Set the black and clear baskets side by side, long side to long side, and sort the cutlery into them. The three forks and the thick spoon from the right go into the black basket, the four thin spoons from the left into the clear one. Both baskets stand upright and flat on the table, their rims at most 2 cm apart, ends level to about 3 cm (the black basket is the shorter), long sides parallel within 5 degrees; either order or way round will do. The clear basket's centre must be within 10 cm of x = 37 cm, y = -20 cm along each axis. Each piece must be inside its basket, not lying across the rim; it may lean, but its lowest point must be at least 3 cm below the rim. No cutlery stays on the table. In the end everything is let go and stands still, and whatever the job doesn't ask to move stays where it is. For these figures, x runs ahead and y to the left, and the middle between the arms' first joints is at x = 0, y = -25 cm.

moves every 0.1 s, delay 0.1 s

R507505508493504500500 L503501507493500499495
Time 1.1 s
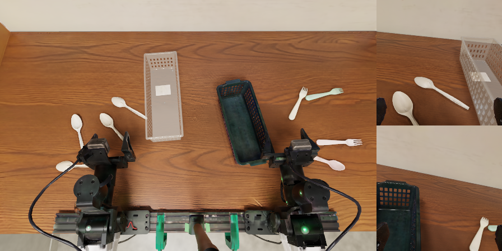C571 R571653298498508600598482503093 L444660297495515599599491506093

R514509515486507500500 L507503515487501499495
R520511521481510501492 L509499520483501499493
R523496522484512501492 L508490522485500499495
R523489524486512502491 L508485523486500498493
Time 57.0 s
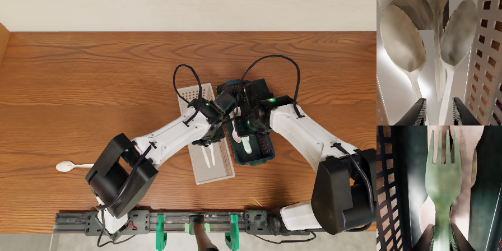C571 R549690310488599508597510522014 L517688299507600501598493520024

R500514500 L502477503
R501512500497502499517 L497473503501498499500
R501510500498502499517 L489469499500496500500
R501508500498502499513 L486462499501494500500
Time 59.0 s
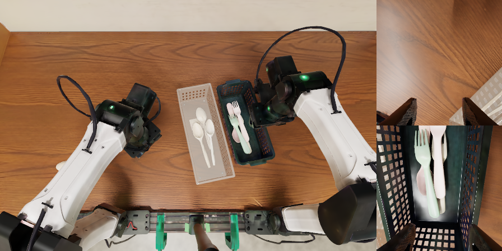C571 R558665309490599503598509518047 L467669291506600504566493575040

R527486514504498502511 L452517489496485504500
R526488513503498502505 L453517489496486504500
R526488513503498501510 L454517488496487504500
R526489514503498501510 L453516487496488504500
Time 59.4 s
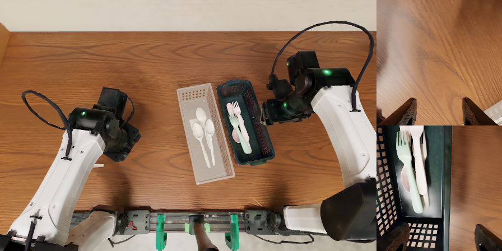C571 R567662311489599505598510518062 L453671289504600504550494587040

R527491514502498501505 L454516487496488503500
R527492514501498501511 L454516486495489503500
R528493513500498501510 L455517485495489503500
R527493513500498501505 L457517485495489502500
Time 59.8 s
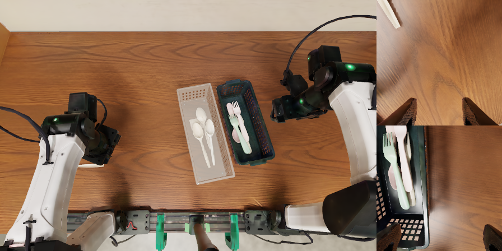C571 R576658312489599506598510518077 L439672287503600505533495594040

R521486513 L457517485494489502500
R516479512 L456517484494489502500
R512476512502498501500 L458519484493489501500
R509485512 L457520484492489500500
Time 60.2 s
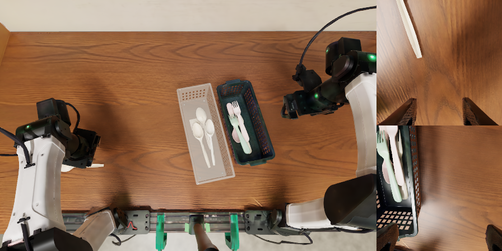C571 R581651313489599505598509520077 L425674284501600506517494598040

R506496511 L458519484492489500500
R504502509 L460516486493490500500
R504503508 L470511491495494501500
R504502508 L473509493496495501500
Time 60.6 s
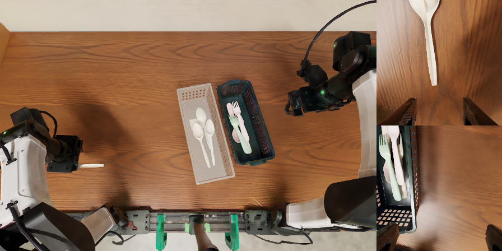C571 R581649314489599507597509521077 L414677281502600502503498600040

R504502509 L476509493496495501500
R503502507 L476510493496495501500
R502501504 L479509493496496501500
R501500502 L481509494496496500500
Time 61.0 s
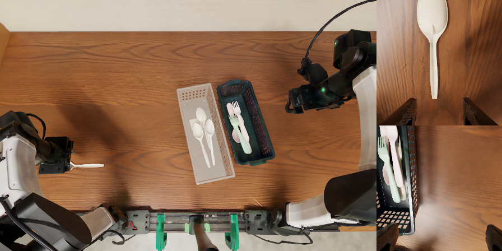C571 R582650315488599506597510520077 L408678280501600501496499600040

L483509494496497500500
L484509494496497500500
L485509494496498500500
L485509494496498500500
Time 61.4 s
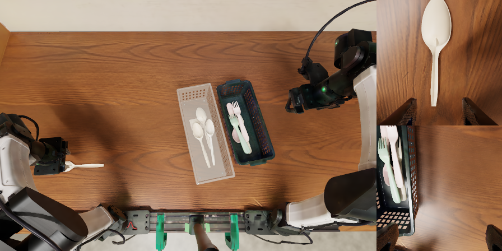C571 R582650316488599506597510520077 L405679279502600501492499600040

L486509494496498500500
L489508494496499500500
L492508495496500501500
L493508495496500501500
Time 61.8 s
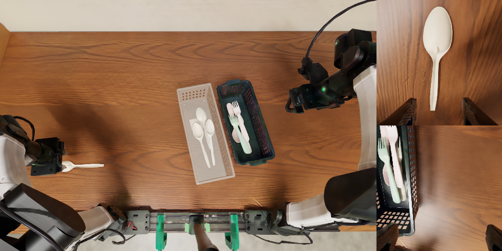C571 R582650316488599506597510520077 L403679279502600501490499599040

L493508495496500500500
L494508494496500500500
L495506495
L497503497
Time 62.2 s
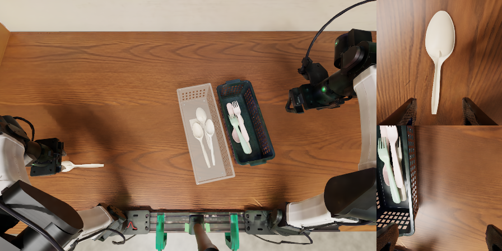C571 R582650316488599506597510520077 L401680278501600499490501599040

L499502498
L499502499
hold
hold
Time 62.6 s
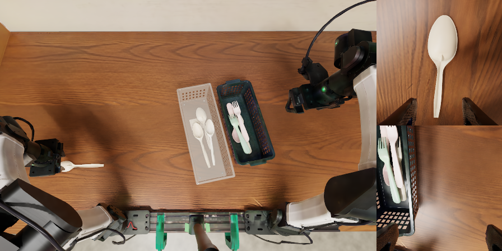C571 R582650316488599506597510520077 L401681278501600498490502599040

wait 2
L505510500500502500500
L508519499500503500500
L515528495499504498500
L519532492497505497500
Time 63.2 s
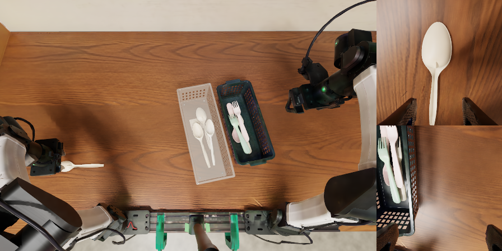C571 R582650316488599506597510520077 L400685279498600500491500600040

L520532494497506497500
L521532495497506497500
L517530494497505497500
L514529493497503497500
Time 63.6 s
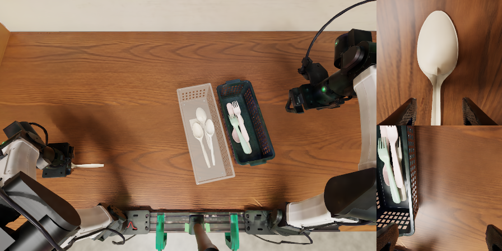C571 R582650316488599506597510520077 L403694279498600500495500600040

L512523493497502497500
L512519493497502497500
L510511495498502497500
L510507495498502497500
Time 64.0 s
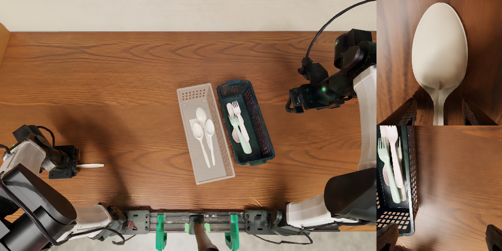C571 R582650316488599506597510520077 L404698278499600500496500600040

L510506495498502497489
L510506495498502497489
L510506496498501497477
L511505496499501497482
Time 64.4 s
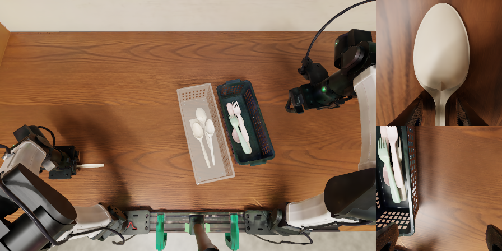C571 R582650316488599506597510520077 L403698278499600499496501600021

L510505497499501497479
L510504498500501497487
L510484499500501497491
L510464499500501497491
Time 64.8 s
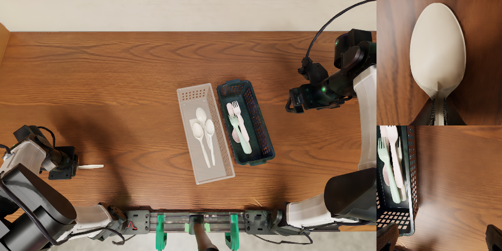C571 R582650316488599506597510520077 L404698276499600496496504600009

L524451509502508499492
L531446526508516503492
L545449528508520502492
L550452526506520501492
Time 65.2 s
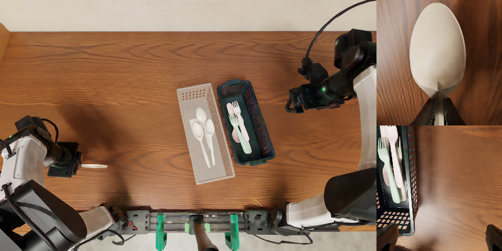C571 R582650316488599506597510520077 L415684279501600494513506599009

L548457524506518500492
L545460523506516500492
L539469518506512499492
L534477516506510499492
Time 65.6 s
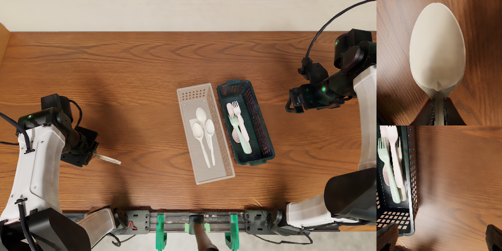C571 R582650316488599506597510520077 L430673286499600496537504593009

L528483512505507499492
L520486508504503499492
L517488506503502498492
L516490505503502498492
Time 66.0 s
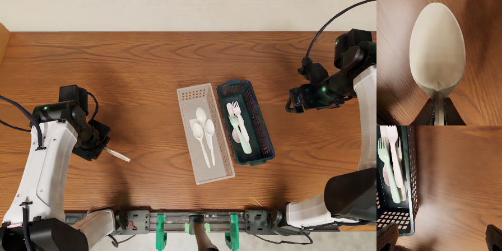C571 R582650316488599506597510520077 L436670288498600497544503590009

L517491506503503498492
L516492506503503498492
L515492506502502498492
L514493505502502498492
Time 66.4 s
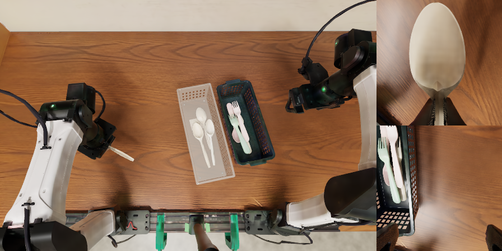C571 R582650316488599506597510520077 L440669290498600499549502587009

L513494505502502498492
L513494504
L511494503
L508495503
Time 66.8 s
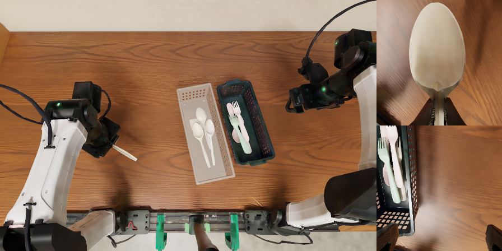C571 R582650316488599506597510520077 L443669291498600499552502585009

L506495502
L506495502
L506495502
L506495502
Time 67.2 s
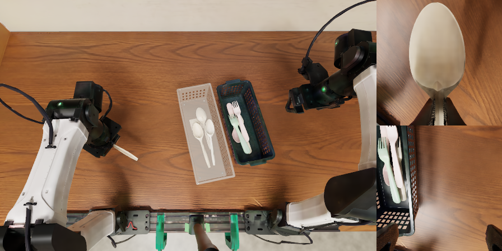C571 R582650316488599506597510520077 L443669291498600500552501585009

L504496501
L503498500
L502498500
hold
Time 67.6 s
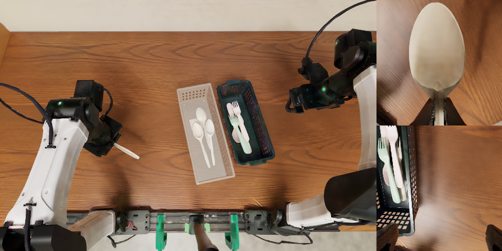C571 R582650316488599506597510520077 L444668291500600500551500586009

hold
hold
hold
L513500504500507500492
L526500509500513500492
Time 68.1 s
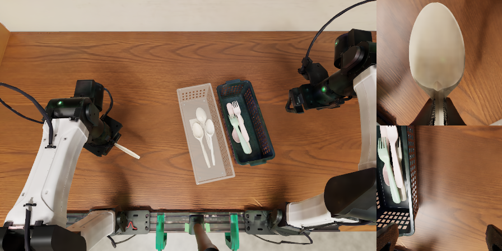C571 R582650316488599506597510520077 L445668292500600500552500585009

L535501512500516500492
L537503513500516500492
L537502512500516500492
L537502514500516499492
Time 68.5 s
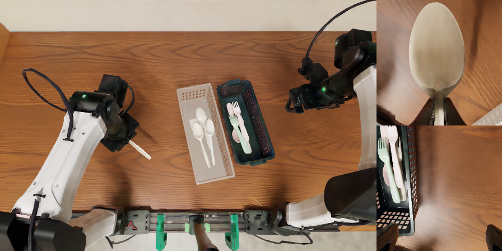C571 R582650316488599506597510520077 L458667295500600500569500573009

L537502515500516499492
L538503516500516499492
L538503515501517499492
L538503515501518500492
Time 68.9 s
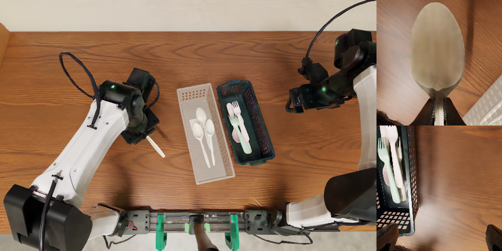C571 R582650316488599506597510520077 L472667300501600500580499560009

L538503515501519500492
L538503515500519500492
L538504514500520500492
L538504514500520500492
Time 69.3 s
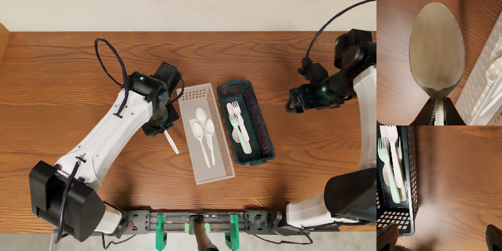C571 R582650316488599506597510520077 L485667305502600502590497544009

L537504513499520500492
L537504513499520500492
L537507513499516500492
L538509512499511500492
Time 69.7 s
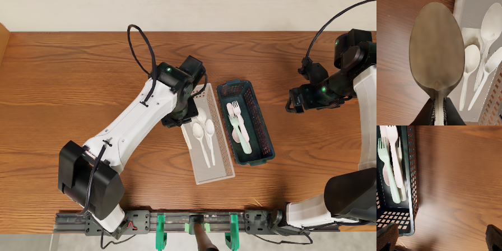C571 R582650316488599506597510520077 L499667310504600502596496526009

L533518511499507501492
L530526510499504501492
L519536506
L513542506
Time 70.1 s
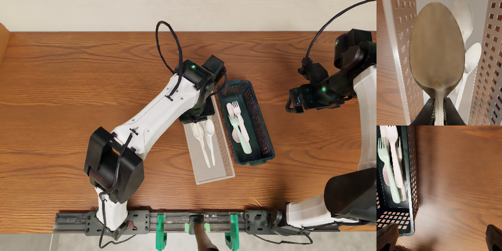C571 R582650316488599506597510520077 L510673314504600501598496520009

L503546501
L495553495496499503492
L492553492495499504492
L492549491495499504492
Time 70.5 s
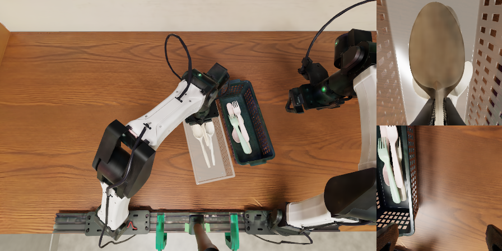C571 R582650316488599506597510520077 L513685316506600504598494520009

L493538492496500504492
L493530492496500503492
L493520493496500503517
L493514493496500503517
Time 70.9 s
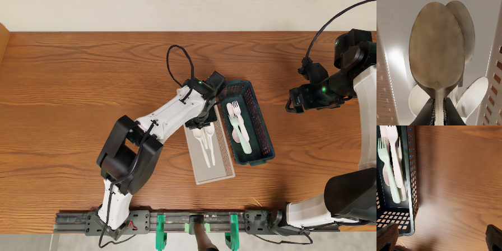C571 R582650316488599506597510520077 L512691315505600503598494520012

L493492493497500503513
L494471493497500503500
L498451499
L503439506503500498500
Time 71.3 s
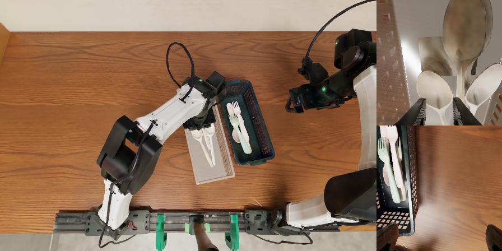C571 R582650316488599506597510520077 L510685313500600497598500521025

L495439500504500497509
L486441493505500496509
L477455486504500497514
L474467485504500497510
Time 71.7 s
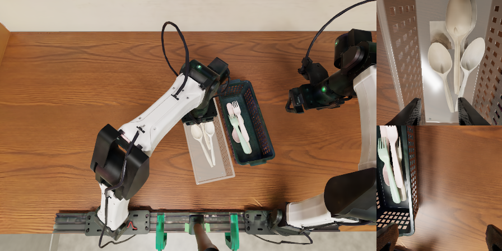C571 R582650316488599506597510520077 L508668310502600499598498521038

L468482480502501499515
L462492477499501501511
L462495476499501501516
L463494476500501500511
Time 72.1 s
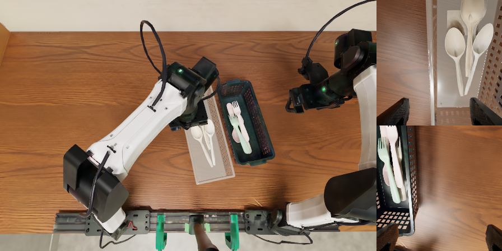C571 R582650316488599506597510520077 L499662303503600500598497522059

L464493476500502500515
L466493478499502500510
L474496484499502501505
L477485485499502501507
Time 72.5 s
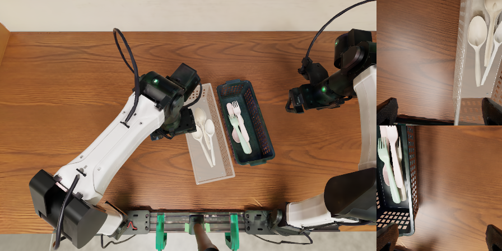C571 R582650316488599506597510520077 L490658297504600501598496522073

L477472484499502501507
L483475491
L493481501504502497500
L496493502503502498500
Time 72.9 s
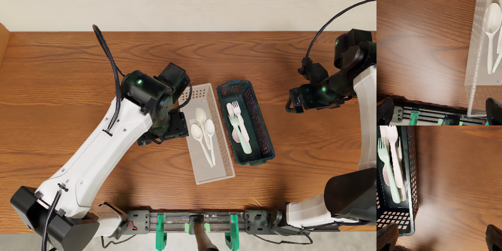C571 R582650316488599506597510520077 L485651293503600500598497521079

L495498501
L495498501
L495498501
L496498500
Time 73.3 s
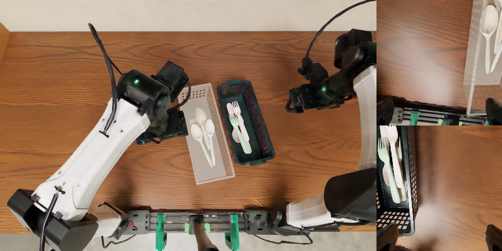C571 R582650316488599506597510520077 L485651293503600500598497521079

L498499500
hold
L499502499
L499502499
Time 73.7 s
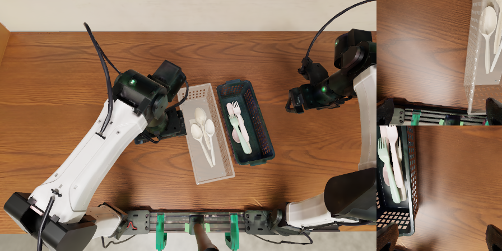C571 R582650316488599506597510520077 L484650293504600501598496520079

L499502499
L499502499
L499502499
L500502499
L500502499
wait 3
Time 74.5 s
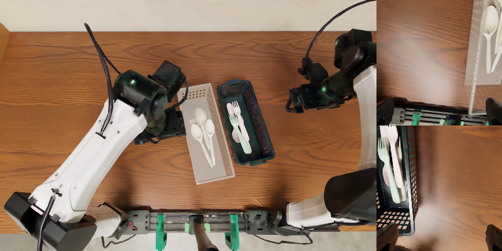C571 R582650316488599506597510520077 L484651293503600500598497520079

hold
hold
hold
hold
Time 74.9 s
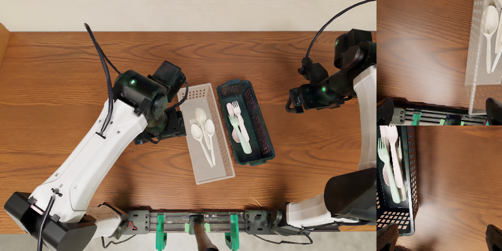C571 R582650316488599506597510520077 L484651293503600500598497520079

hold
hold
hold
hold
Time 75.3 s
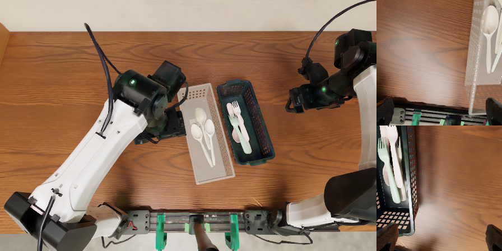C571 R582650316488599506597510520077 L484651293503600500598497520079

hold
hold
hold
hold
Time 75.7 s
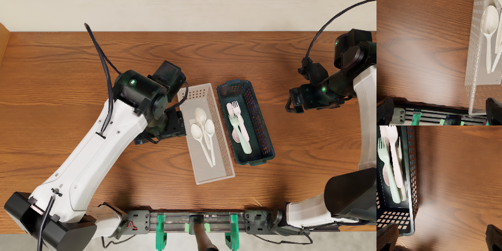C571 R582650316488599506597510520077 L484651293503600500598497520079

done
